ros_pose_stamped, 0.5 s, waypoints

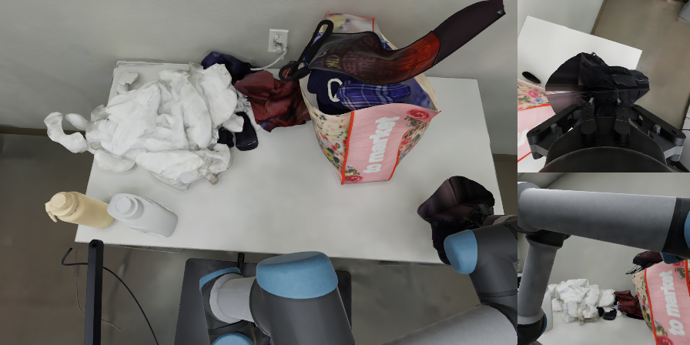R 423 -588 254, 19 -22 -96, -88 -46 -7, 38. Camera 236 -24 1046, 29 5 -96, 18 -98 0
pose: {position: {x: 0.4228, y: -0.5884, z: 0.2536}, orientation: {x: 0.844, y: -0.516, z: 0.141, w: 0.044}}
gripper: {position: 0.0378}

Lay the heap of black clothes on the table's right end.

pose: {position: {x: 0.4504, y: -0.6627, z: 0.2376}, orientation: {x: 0.783, y: -0.602, z: 0.153, w: 0.030}}
gripper: {position: 0.0000}
